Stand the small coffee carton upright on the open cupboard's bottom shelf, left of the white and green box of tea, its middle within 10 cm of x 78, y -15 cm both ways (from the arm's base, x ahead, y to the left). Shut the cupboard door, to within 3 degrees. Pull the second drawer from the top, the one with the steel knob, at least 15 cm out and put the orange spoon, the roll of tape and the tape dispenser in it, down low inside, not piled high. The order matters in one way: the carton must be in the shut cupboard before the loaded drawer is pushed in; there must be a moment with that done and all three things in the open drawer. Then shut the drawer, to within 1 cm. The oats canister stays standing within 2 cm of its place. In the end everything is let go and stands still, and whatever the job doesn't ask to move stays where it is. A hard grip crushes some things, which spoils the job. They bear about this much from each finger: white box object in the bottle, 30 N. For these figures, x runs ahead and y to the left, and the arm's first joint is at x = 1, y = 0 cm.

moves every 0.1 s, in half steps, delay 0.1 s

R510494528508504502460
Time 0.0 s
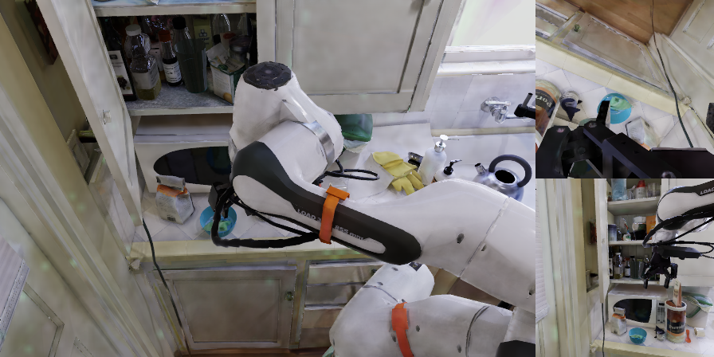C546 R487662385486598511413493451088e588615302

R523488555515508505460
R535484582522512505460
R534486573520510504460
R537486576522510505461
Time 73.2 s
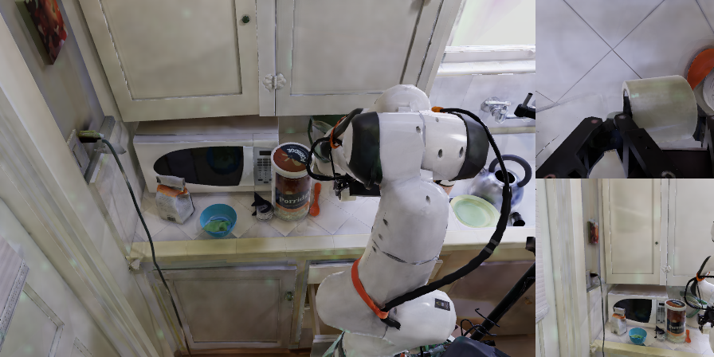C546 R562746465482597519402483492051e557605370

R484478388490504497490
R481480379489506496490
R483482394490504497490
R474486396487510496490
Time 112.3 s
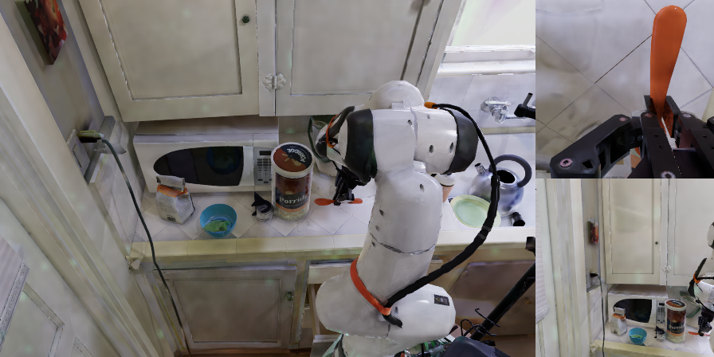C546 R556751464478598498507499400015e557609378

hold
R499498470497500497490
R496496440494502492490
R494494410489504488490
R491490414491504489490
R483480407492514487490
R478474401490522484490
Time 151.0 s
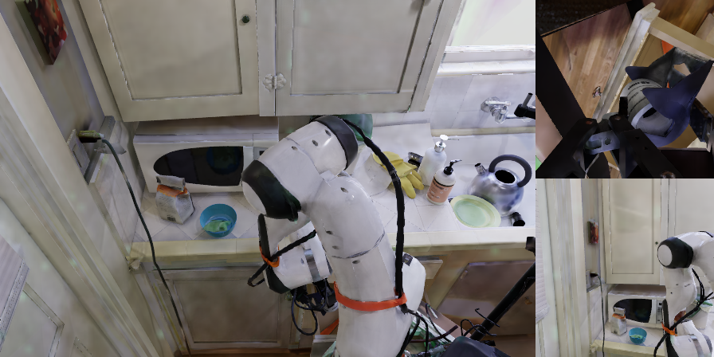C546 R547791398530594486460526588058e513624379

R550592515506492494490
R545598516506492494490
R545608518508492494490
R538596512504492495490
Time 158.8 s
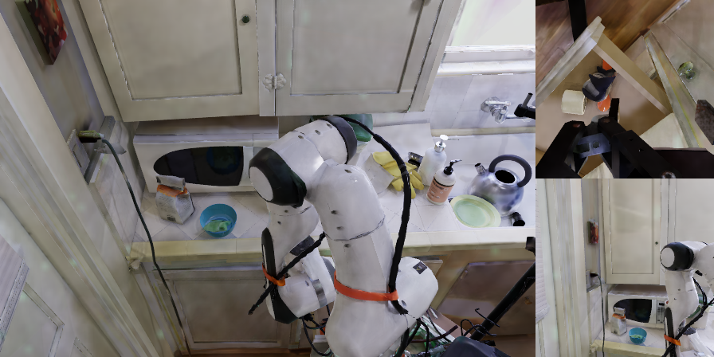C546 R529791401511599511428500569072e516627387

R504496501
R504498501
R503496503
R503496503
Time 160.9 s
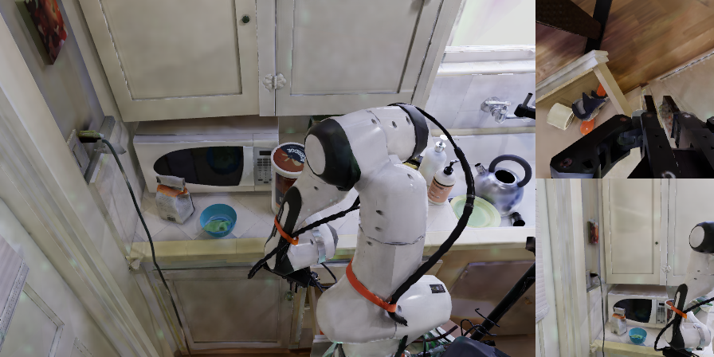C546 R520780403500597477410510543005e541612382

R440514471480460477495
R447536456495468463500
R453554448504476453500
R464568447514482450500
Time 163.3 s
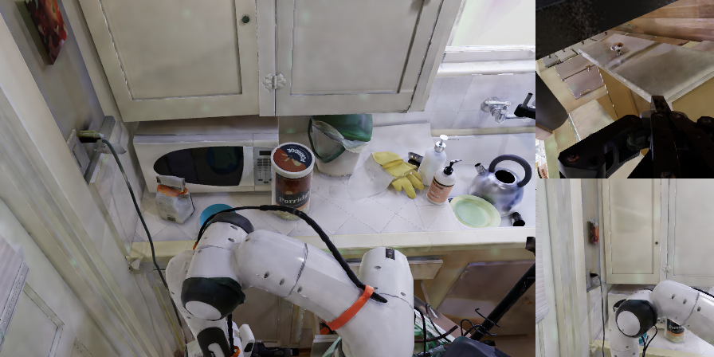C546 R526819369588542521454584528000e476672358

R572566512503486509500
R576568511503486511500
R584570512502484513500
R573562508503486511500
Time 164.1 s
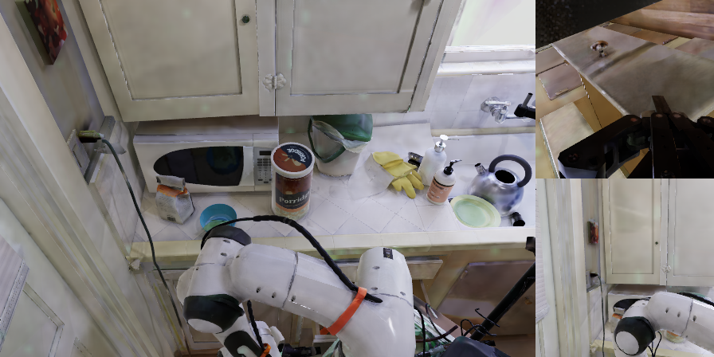C546 R543831376583548528446582521000e475681356

R521522586505478510500
R517516595508478509500
R517514608508476509500
R518512612506476506500
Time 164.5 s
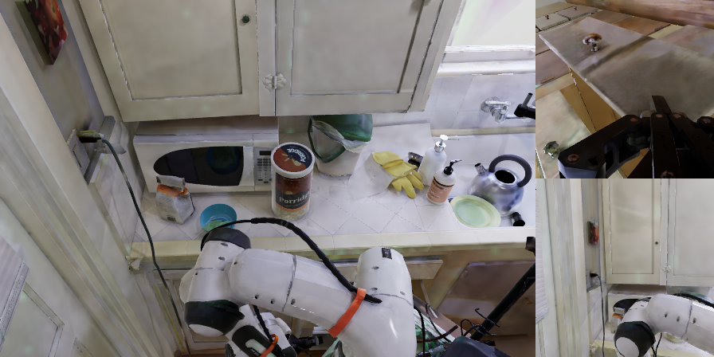C546 R545831386580550534442580517000e475683356

R519512602506476506500
R522512603505474506500
R524512604503472505500
R525512596501474503500
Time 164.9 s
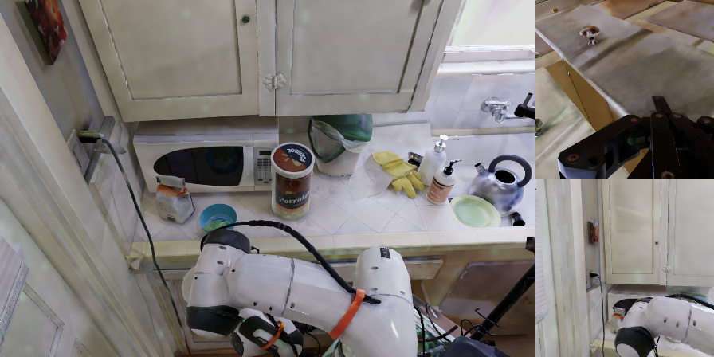C546 R546831400575552541439578512000e475684355

R528512599501472503500e502554480
R530512599499470502500
R528516592501470503500
R527516588503474503500
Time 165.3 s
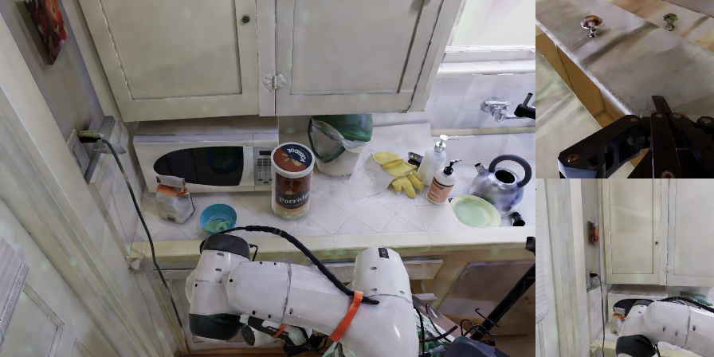C546 R549830412570553548438578504000e475688354

R522518578503476503500e506568475
R517518568503478503500
R515520559503480505500
R512520543503484505500
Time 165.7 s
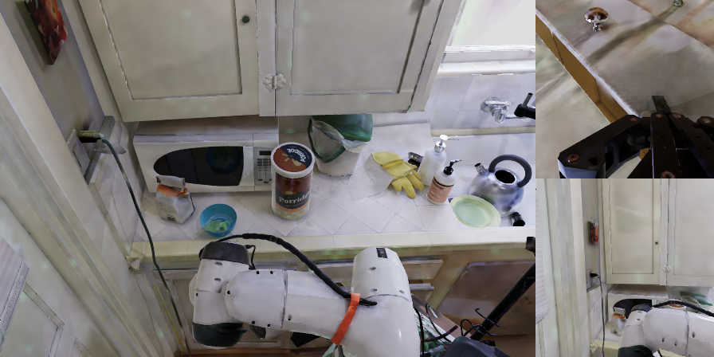C546 R552830421566553554438578499000e476692353

R512518537505486506500e507544492
R510518535505488506500e508538496
R508516528505490506500
R509516530505492504500
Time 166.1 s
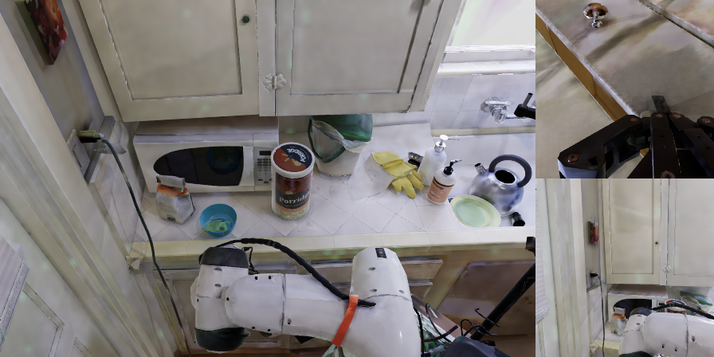C546 R552830424563553557437577497000e476695353

R511516531503494503500
R513516533503494503500e511522526
R514516536503496503500e510518535
R515516532
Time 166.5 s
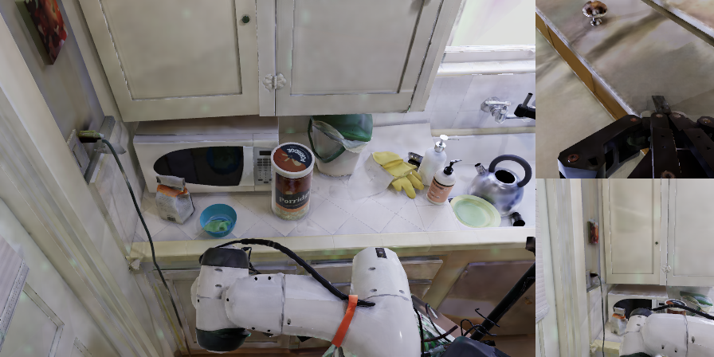C546 R553830426561553559437577497000e476696354

R513516525
R509512524
R506510523
R506510523503496503500
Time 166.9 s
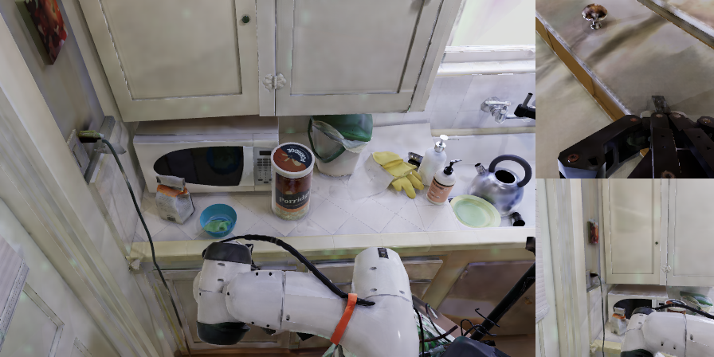C546 R554831427562553558436577497000e477696356

R506510523503496503500
R506510523503496503500e506514514
R506510523e506514514
R506510523
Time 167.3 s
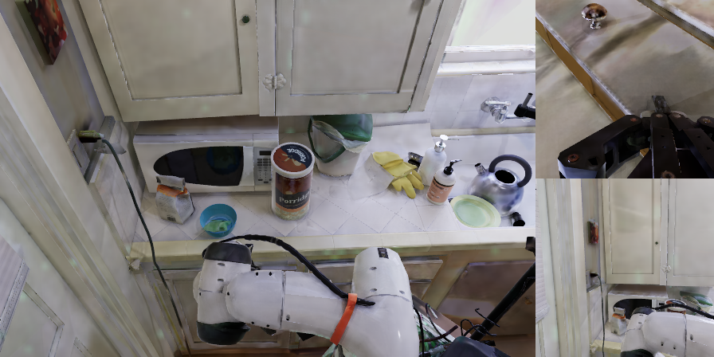C546 R554831427561554558436577497000e477695356

R489496501501498503540
R476482478501500503540
R461468457499502504540
R455456436497504503540e489412495
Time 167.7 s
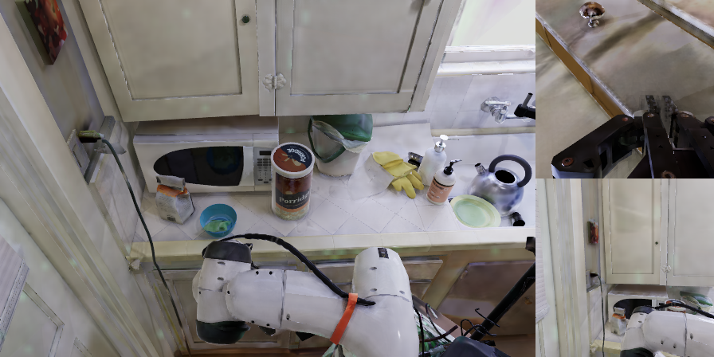C546 R551830426561554559435576497020e476692356

R455448417495506503540e491398489
R461446410493506502540
R475456425494504500532
R482462436494504500523
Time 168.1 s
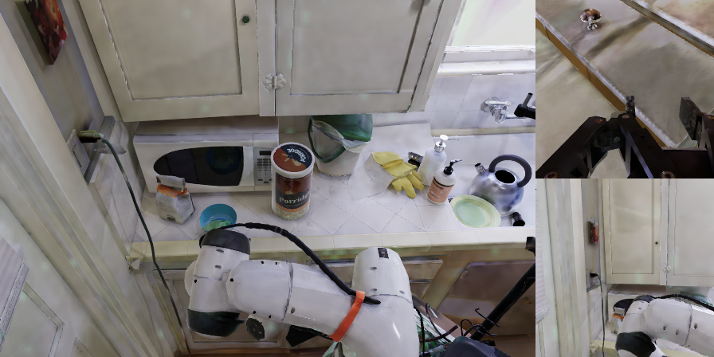C546 R543824417561556556433574498055e475681355

R486468443494504498515
R489474448496502499506
R490478453
R492480458496500499500
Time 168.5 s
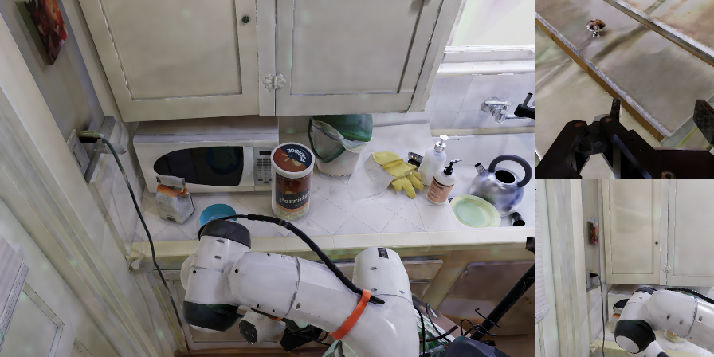C546 R540820411561557554433574498070e475673354

R495484463
R496486467
R495488469
R494488471498500499500
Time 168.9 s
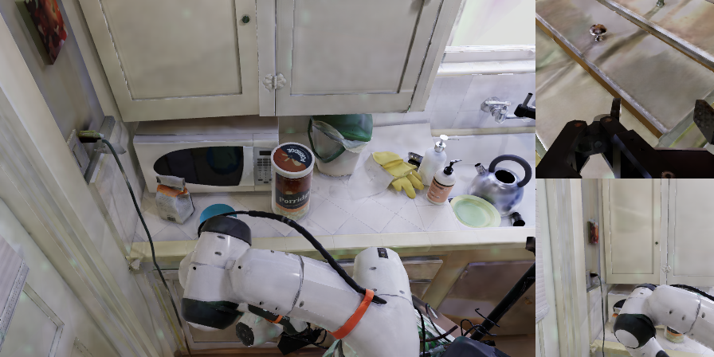C546 R539818408562558553433574497070e475670354

R494490471
R497492476
R500494479
R503498484
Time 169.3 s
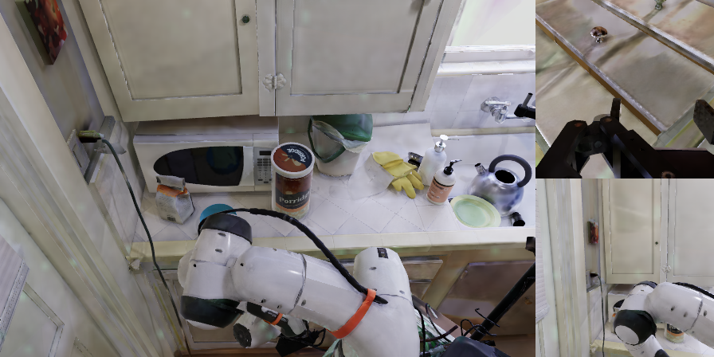C546 R537817406562558553433574498070e476668353

R505500485
R504500487
R504500487
R504502489
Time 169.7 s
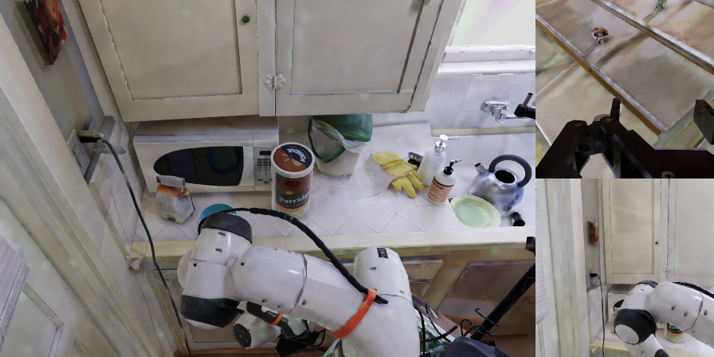C546 R538816406562558553433574497070e476667353

R502502492
R501502496
hold
hold
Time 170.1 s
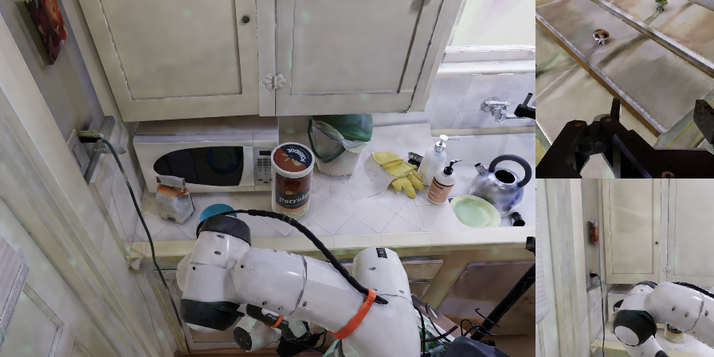C546 R538816404562558553433574496070e475667352

hold
hold
hold
hold
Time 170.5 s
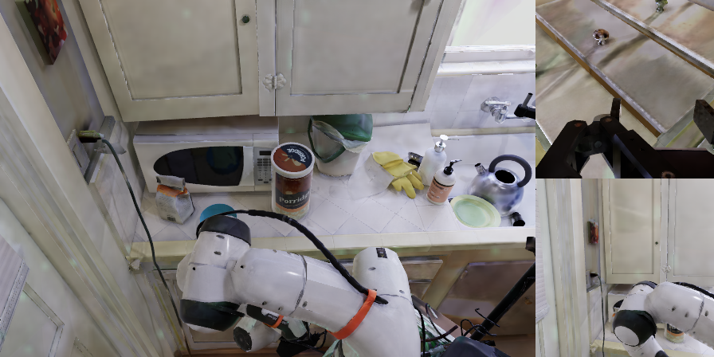C546 R538816404562558553433574496070e475667351

hold
hold
hold
hold
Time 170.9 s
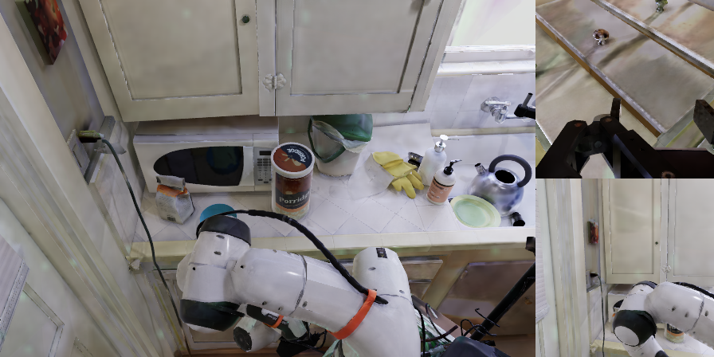C546 R538816404562558553433574496070e475667351

hold
hold
hold
hold
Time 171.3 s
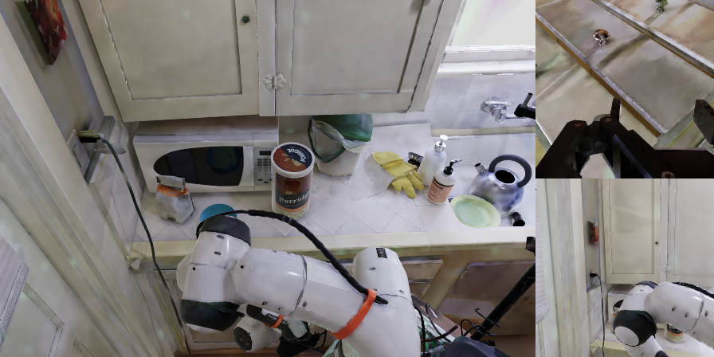C546 R538816404562558553433575497070e475667351

done
